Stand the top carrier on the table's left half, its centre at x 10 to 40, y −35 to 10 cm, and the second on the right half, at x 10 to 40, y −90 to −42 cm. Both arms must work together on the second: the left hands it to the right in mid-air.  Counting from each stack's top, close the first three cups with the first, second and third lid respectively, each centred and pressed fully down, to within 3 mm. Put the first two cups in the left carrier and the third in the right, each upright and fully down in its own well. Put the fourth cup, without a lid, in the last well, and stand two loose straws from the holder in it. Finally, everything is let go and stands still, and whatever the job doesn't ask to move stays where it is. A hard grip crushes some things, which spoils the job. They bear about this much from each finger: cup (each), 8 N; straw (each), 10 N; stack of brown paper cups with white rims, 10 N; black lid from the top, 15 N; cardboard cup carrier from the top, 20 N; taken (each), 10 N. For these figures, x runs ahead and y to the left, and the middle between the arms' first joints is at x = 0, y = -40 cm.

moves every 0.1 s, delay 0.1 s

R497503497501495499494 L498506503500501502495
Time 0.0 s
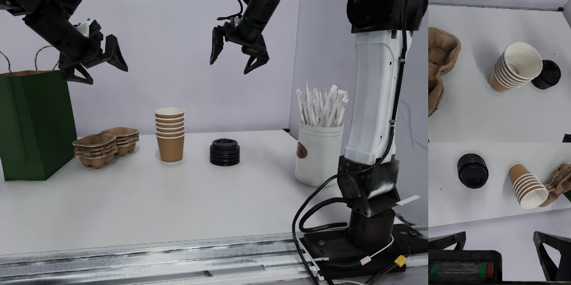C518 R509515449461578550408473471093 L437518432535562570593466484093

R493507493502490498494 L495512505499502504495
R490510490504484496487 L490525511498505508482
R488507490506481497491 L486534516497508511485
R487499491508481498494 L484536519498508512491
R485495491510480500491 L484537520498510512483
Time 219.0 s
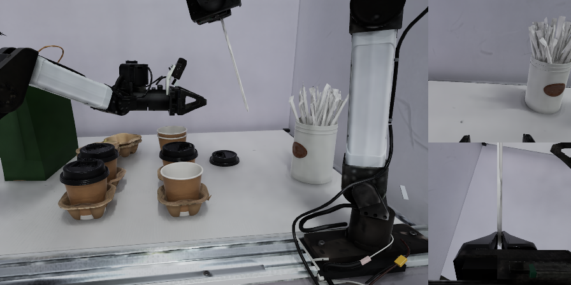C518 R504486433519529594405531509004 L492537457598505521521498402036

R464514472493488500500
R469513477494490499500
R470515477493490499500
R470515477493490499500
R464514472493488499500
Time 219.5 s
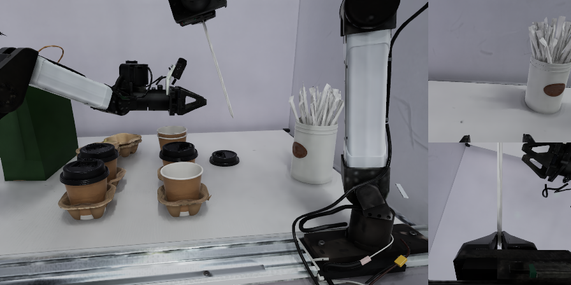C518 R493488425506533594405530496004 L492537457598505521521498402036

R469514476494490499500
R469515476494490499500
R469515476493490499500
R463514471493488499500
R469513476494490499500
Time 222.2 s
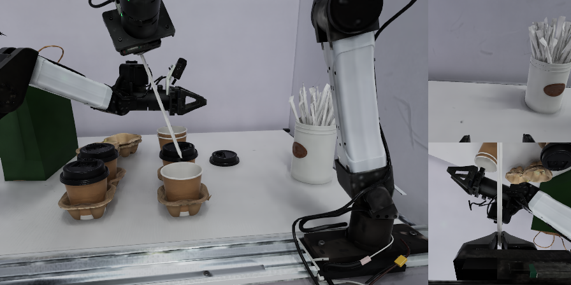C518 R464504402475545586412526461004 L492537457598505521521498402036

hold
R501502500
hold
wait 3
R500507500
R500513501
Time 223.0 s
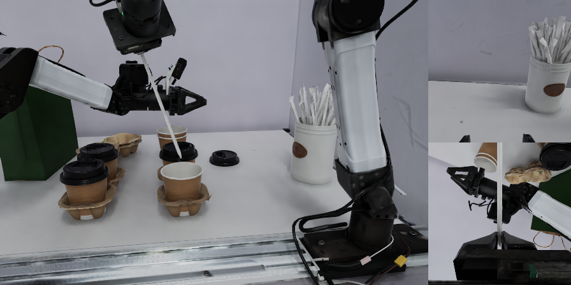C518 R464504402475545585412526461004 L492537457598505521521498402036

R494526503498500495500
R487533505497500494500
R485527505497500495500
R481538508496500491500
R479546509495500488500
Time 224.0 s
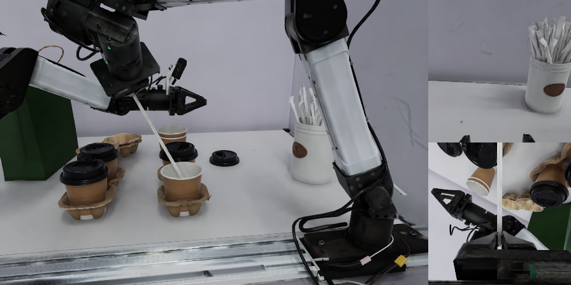C518 R458525403484556581418538457004 L492537457598505521521498402036

R493524507498500492500
R496521506498500493500
R497519505499500494500
R498519505499500494500
R498517505499500495500
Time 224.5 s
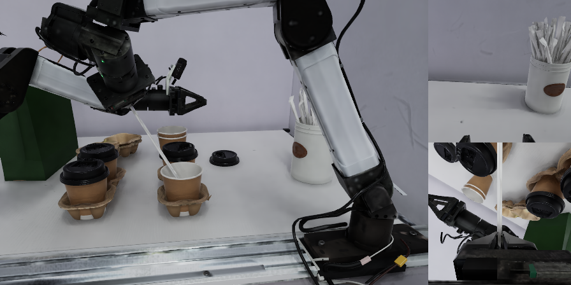C518 R456531403486559579420541456004 L492537457598505521521498402036

R500519505499500495500
R502521504500500495500
R503522504500501495500
R502517504
R500510505500501499540
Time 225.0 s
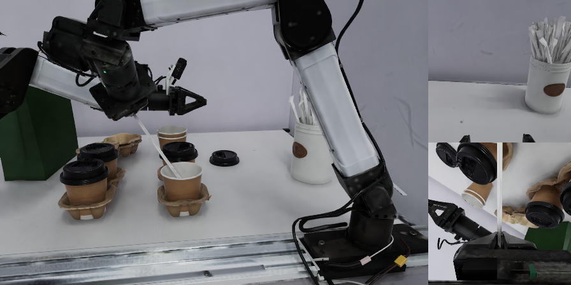C518 R458535403489561579422544455004 L492537457598505521521498402036

R499508505500501500540
R499506505500501500532
R498504505501501500507
R499504506501501500505
R499504506
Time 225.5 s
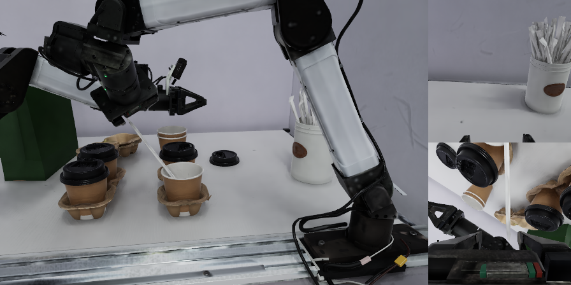C518 R458536403489561579422544455049 L492537457598505521521498402036

R499504505
R499502504
R499502502
R499502501
R499502500
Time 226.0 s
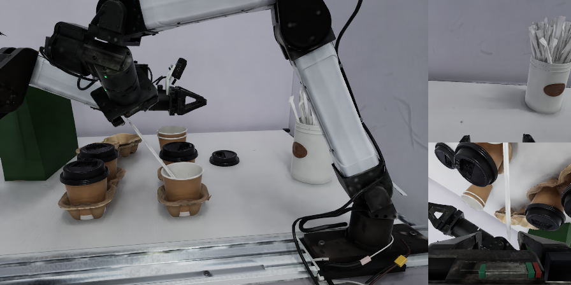C518 R458537404489561579422544456049 L492537457598505521521498402036

R499502500
R499502501
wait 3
R500497501
R500497501
R500498500
R500498500
R500497500
R498491499
R497485497
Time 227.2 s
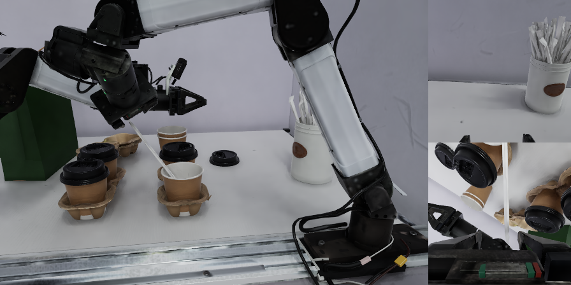C518 R457538404490561579422545456049 L492537457598505521521498402036

R494472492
R495465489
R498474489
R514485491501503496500
R528496496503506494500
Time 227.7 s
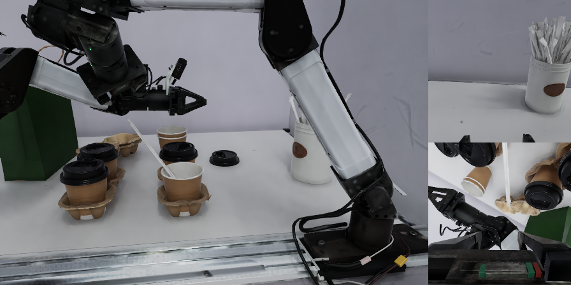C518 R453526403487559580420541457049 L492537457598505521521498402036

R540501504505509495495
R548501508506511497495
R551497510507512500500
R551488514508513504495
R551487516509513505500
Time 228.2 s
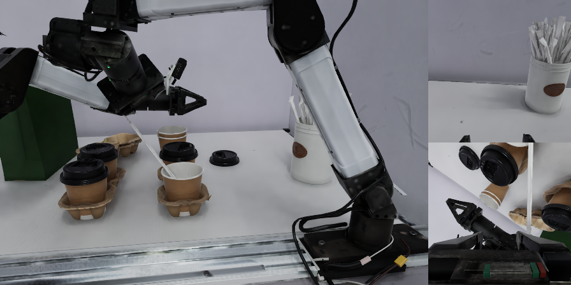C518 R465530404500556583421551466044 L492537457598505521521498402036

R554491517510513504500
R542493512508510504500
R540494511508510504500
R540494512509511505500
R548497515509512504500
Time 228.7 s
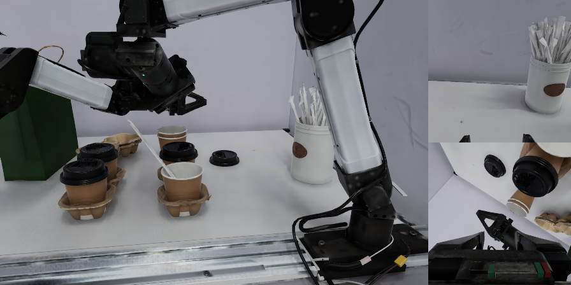C518 R481530410511548587418553481041 L492537457598505521521498402036

R539495511508510504500
R540493512508510505492
R541493512509510505492
R549498513510511503495
R539496509508509503500
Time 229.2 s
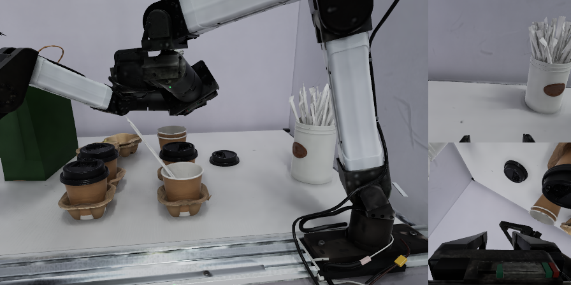C518 R495531415522541589416554496033 L492537457598505521521498402036

R539496511509509503486
R540496511509510503486
R548499512510511502491
R538497509508509503500
R540497510509509503500
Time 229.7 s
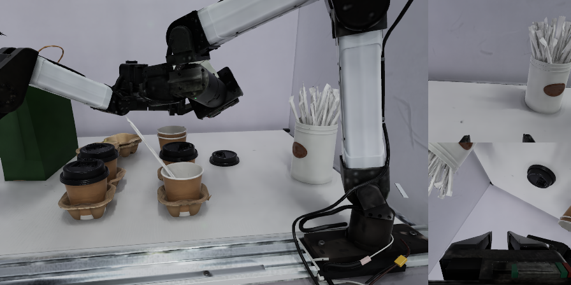C518 R510533420533533588416554511020 L492537457598505521521498402036

R540497510510509503500
R547499511510510502500
R537498509509508502500
R537498509509508502500
R537498510509508502500
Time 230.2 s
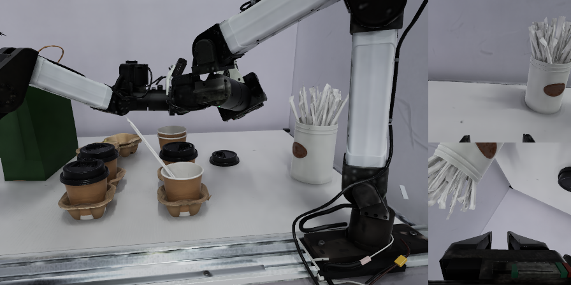C518 R525534425545526586419552527020 L492537457598505521521498402036

R544501511510509500500
R535499509508507500500
R529499511507505500500
R522499514506504500500
R523502515506503500500
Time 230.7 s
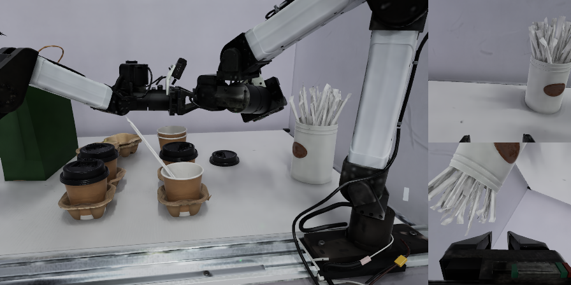C518 R538535429554519582422549539020 L492537457598505521521498402036

R520499515505503500500
R511499514504501500500
R504497515503500500500
R502499513
R503500510
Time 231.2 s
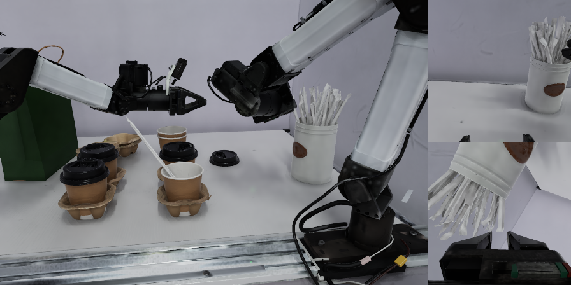C518 R545536435557516580425548545020 L492537457598505521521498402036

R504501509
R503501508501498502500
R503503508501498502500
R501503507501497503500
R499503505500496503500
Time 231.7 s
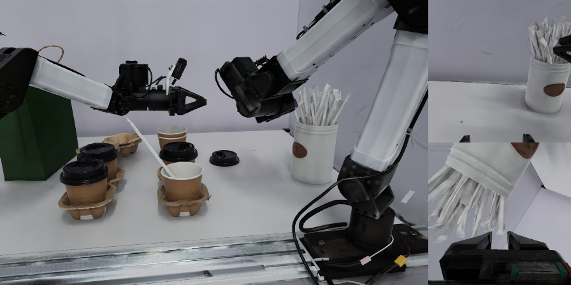C518 R548536438560513579427549547020 L492537457598505521521498402036

R497504503500496503500
R496504502499496503500
R497506501499496503500
R497506501498496503500
R498506500498496502500
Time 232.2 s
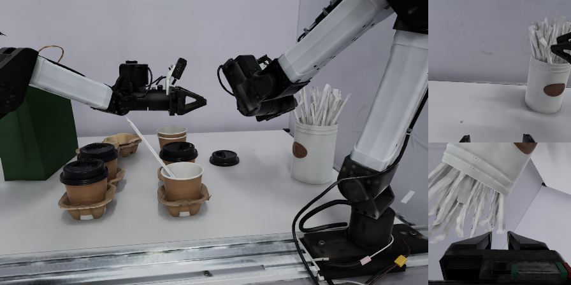C518 R548535439559512580426548547020 L492537457598505521521498402036

R498503500499497502500
hold
hold
hold
hold
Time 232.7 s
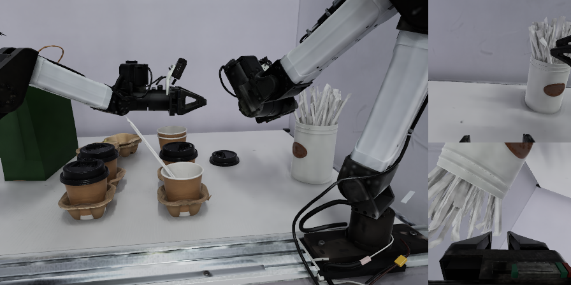C518 R547537439556515581424547544020 L492537457598505521521498402036

hold
R504499503
R507499506
R509499508
R507498509
R502498508
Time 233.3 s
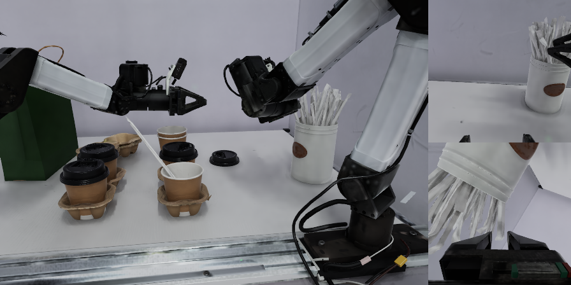C518 R550537440557515581425548545020 L492537457598505521521498402036

R501498508
R502500508
R503502507
R502503507
R501504507
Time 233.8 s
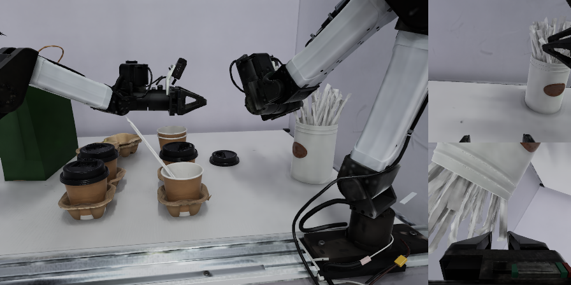C518 R551536443557514581424546545020 L492537457598505521521498402036

R500504505
R500505504
R499505502
R499505502
R499505502
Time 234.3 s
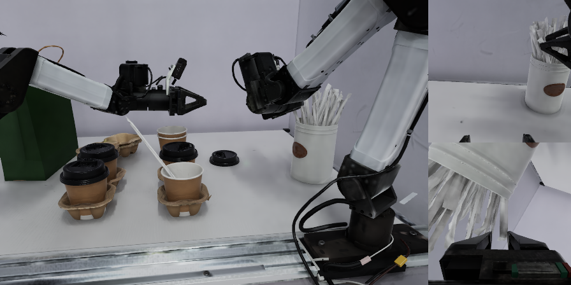C518 R552536444557514581423546545020 L492537457598505521521498402036

R499506502
R499505502
R500503501
hold
hold
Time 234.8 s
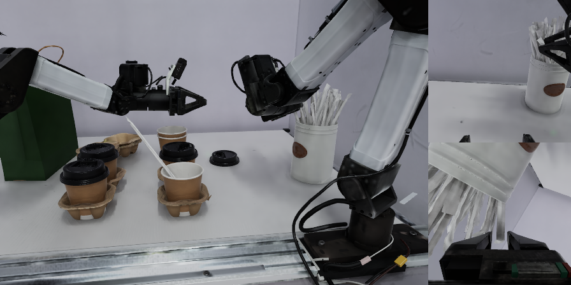C518 R551537444556515581424547544020 L492537457598505521521498402036

hold
R501500501
hold
R502500503
R502501503
R501501503
R500501502
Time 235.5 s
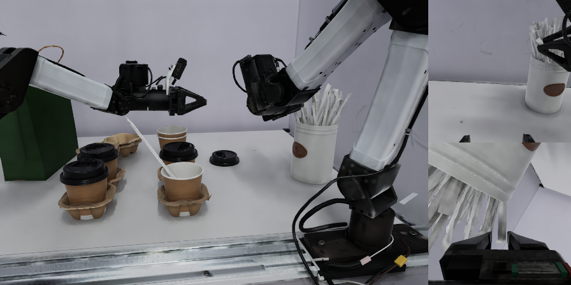C518 R552537445557515581424547545020 L492537457598505521521498402036

hold
hold
hold
R500500500500500500485
R500500500500500500485
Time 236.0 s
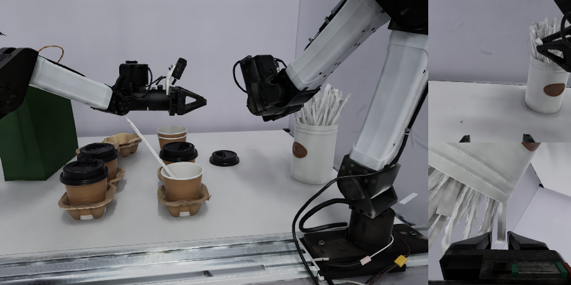C518 R552537445557515581424547545017 L492537457598505521521498402036

R500500500500500500492
hold
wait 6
R499495501
R498491503
R495483505
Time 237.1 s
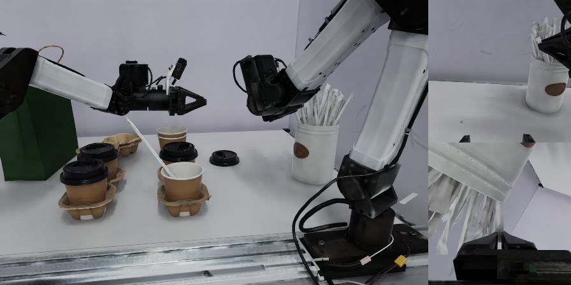C518 R552537445556515581424547544004 L492537457598505521521498402036

R493474508
R490464512
R489458513
R488456513
R488457513
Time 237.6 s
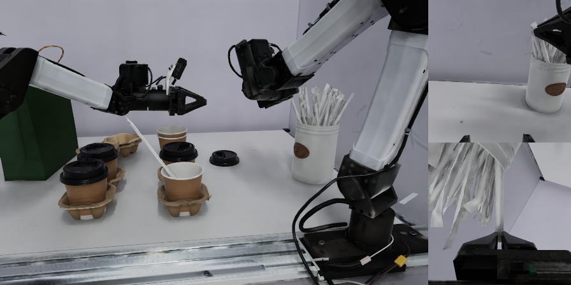C518 R549528449556514581423546545004 L492537457598505521521498402036

R488460513
R488462513
R487463513
R488462513
R487462513
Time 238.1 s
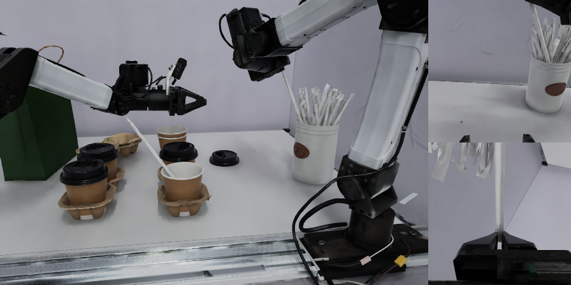C518 R544512456556514581423546545004 L492537457598505521521498402036

R487461513
R487461512
R487461512
R484463509499500500500
R482464507499499500500
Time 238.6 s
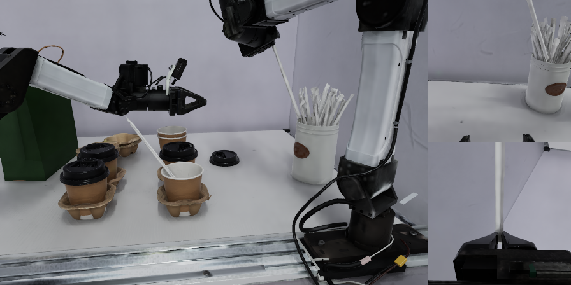C518 R539498463556515581424547544004 L492537457598505521521498402036

R472474497499492501500
R463484487498486502500
R467493485498486502500
R467493478498484504500
R470490472500484506500
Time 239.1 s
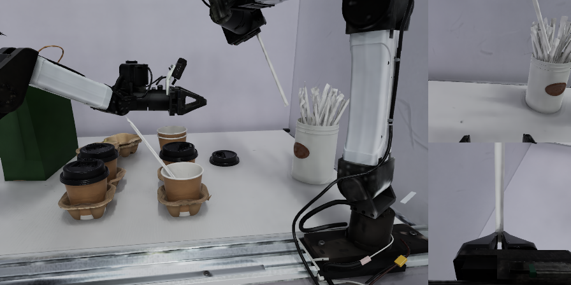C518 R528493463548517586420549535004 L492537457598505521521498402036

R469489467500483507500
R468491462500482508500
R469495461500482508500
R469500461499482507500
R477499470499487506500
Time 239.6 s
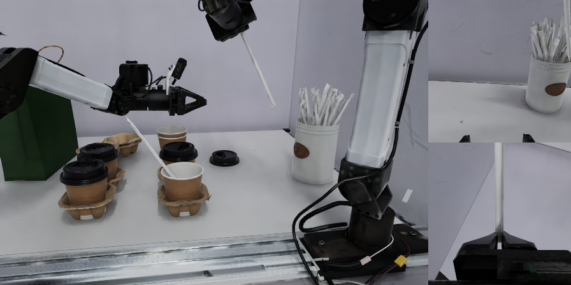C518 R516492452528520594413546516004 L492537457598505521521498402036

R477497470499487507500
R477498469499486507500
R472499462499484508500
R479497469499487507500
R479495469499487508500
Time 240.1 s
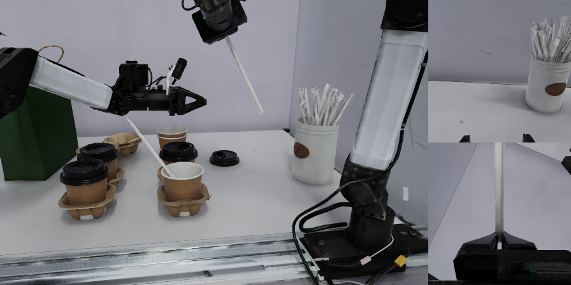C518 R505493440510523597410544499004 L492537457598505521521498402036

R478497469499487507500
R472500462498484507500
R478498469499487507500
R479497469498487507500
R478498469498486507500
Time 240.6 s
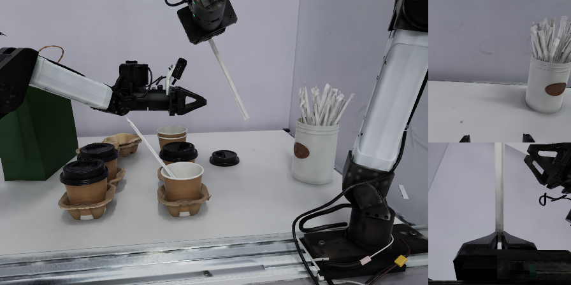C518 R495494430493525597410540483004 L492537457598505521521498402036

R472498462498484508500
R479497469498487507500
R478496469498487508500
R477495469498486509500
R472496462498484510500
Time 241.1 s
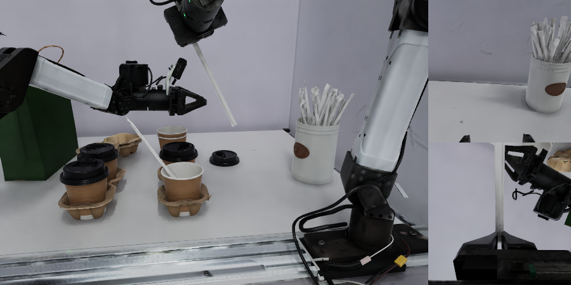C518 R486496419478527594413538468004 L492537457598505521521498402036

R477494469498487510500
R477492470498487510500
R476492469498486510500
R470494462497483511500
R476494469498486509500
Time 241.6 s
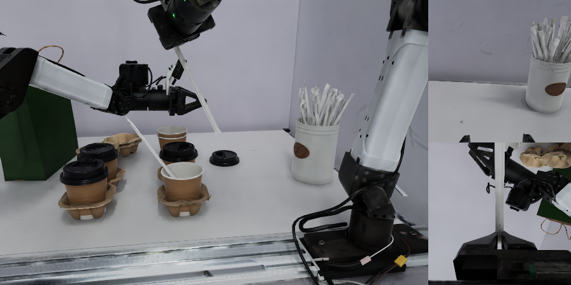C518 R477498408461528588419534453004 L492537457598505521521498402036

R475495469497486509500
R476496471498487509500
R474498468497486508500
R476500471498487507500
R481503479498490506500
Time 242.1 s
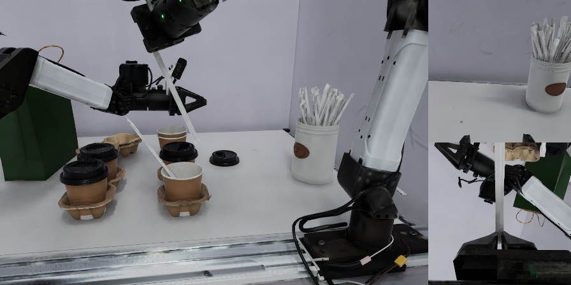C518 R469499397446528580425528440004 L492537457598505521521498402036

R486507485499493505500
R489509488499495504500
R490507489499495505500
R491504490499496505500
R491503491499496505500
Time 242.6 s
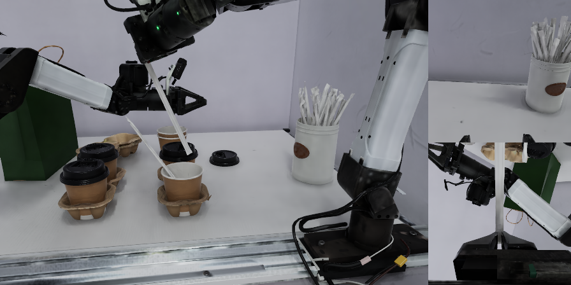C518 R466504394442528577428527436004 L492537457598505521521498402036

R492501490499496505500
R492502490499496505500
R492502490499496504500
R493499491499496504500
R494496492499497504500
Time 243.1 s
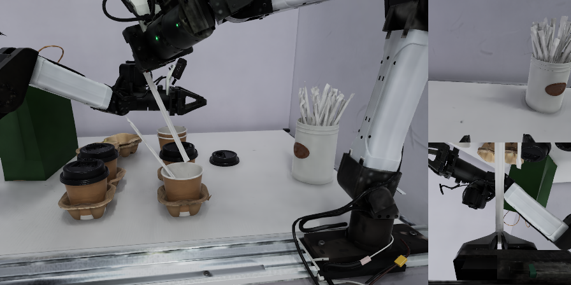C518 R465507393441528576429526435004 L492537457598505521521498402036

R494495493500497504500
R495496493500497503500
R495496493500497503500
R496496494499497503500
R497497496
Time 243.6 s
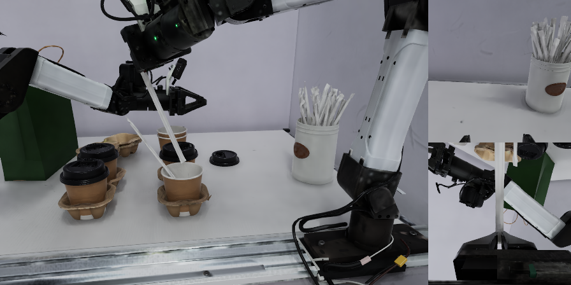C518 R464507392439527574430525433004 L492537457598505521521498402036

R499498499
hold
hold
hold
hold
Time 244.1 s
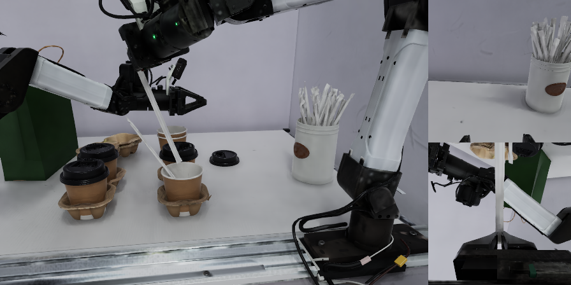C518 R463506391437526573430523432004 L492537457598505521521498402036

R501507500501501500500
R501514499502500500500
R496527500502500496500
R491533500502500492500
R488528501501500493500
R486535501501501490500
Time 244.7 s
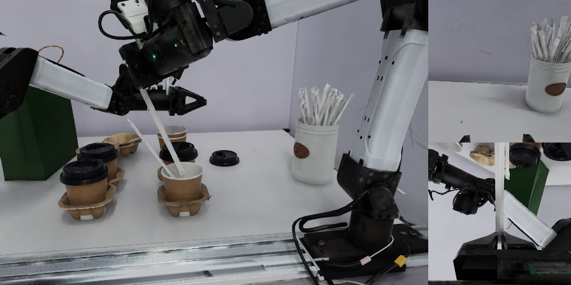C518 R462515391438528573432527432004 L492537457598505521521498402036

R487537502501501489500
R488535502501501489500
R491526502500501492500
R495520502500501494500
R497516503500501496500
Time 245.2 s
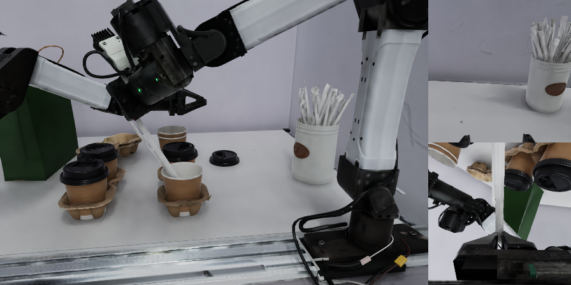C518 R458528391442536573436536432004 L492537457598505521521498402036

R498516503500501496500
R498517503500501496500
R499515503500501497500
R501512503
R503511503
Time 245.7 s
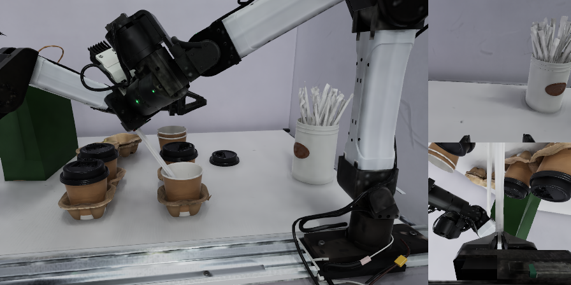C518 R457532391443538573438538432004 L492537457598505521521498402036

R504511503
R505510503
R504507503
R502503503500501501540
R501499503500501501540
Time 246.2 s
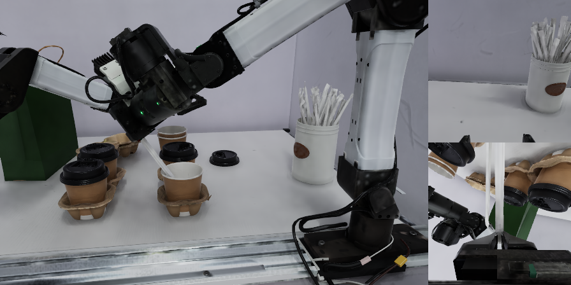C518 R459537391444539573439539432010 L492537457598505521521498402036

R500497503500501501534
R501497503500501501507
R501498503
R501497503
R501498503
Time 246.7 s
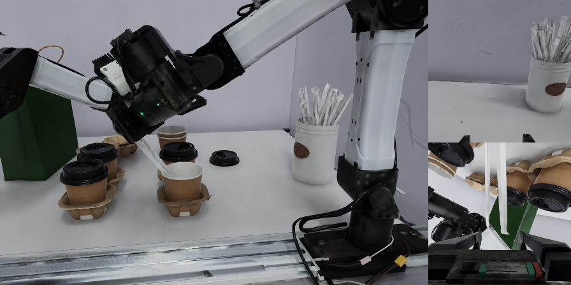C518 R459537391444539573438539431049 L492537457598505521521498402036

R501498502
R501498501
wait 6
R500493497 L496496499
R499487495 L492493498
R501475490499499500500 L480483492499501501500
R503463487497498500500 L469471486
R512461486494494501520 L460457479502502501510
R522467487491491500520 L455446476505502500510
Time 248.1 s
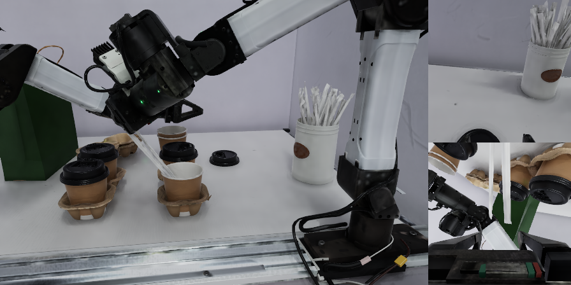C518 R459530389442539572439537431052 L488542454597512520521492403038

R528481490489489498513 L458449475507502500507
R530490491487487496500 L460463471505503501508
R530499492486486495500 L462476470503504503508
R529505492485486493500 L463485470502504504506
R519511491489489493500 L461484471502504505517
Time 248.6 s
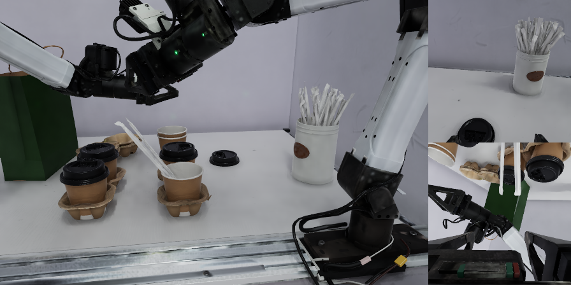C518 R470516387432543560446525420068 L473529445597513520521496402053

R508515490492491493500 L461482470501503505517
R500519491495494493500 L463482470501504505511
R498518493497496493500 L472486476501504503500
R498516495498498494500 L477491479500504503500
R498514496498498495500 L480497481499503503500
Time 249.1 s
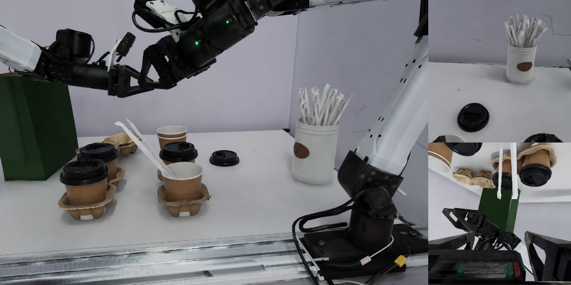C518 R474516386429548552452520415068 L461523437597517520520499402070

R498512497499499496500 L480500481497503504500
R498509498499499497500 L481496482498503503500
R499505499 L483492484500503502500
R499502499 L485494485500503502500
L486496486499503502500
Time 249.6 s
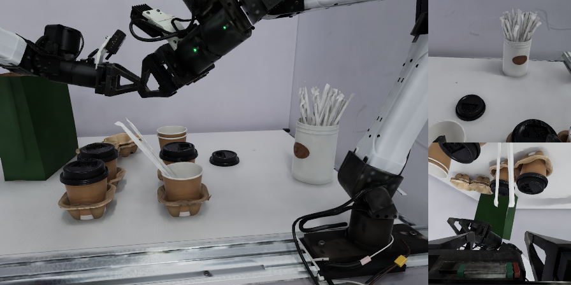C518 R473520386431552550454521414068 L456523433596520519520499402070

L487497486499503501500
L487497487498502501500
L488497487
L490496489
L492496490
